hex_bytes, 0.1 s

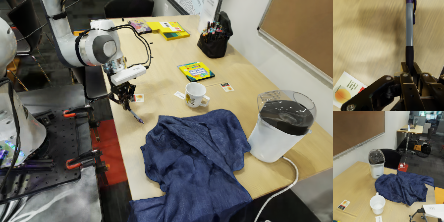R -123 613 587, 22 94 -25, -73 -1 -69, 10. Camera 649, 6 73 68, 100 -9 0

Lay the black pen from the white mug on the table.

7F9802816800800800FFF
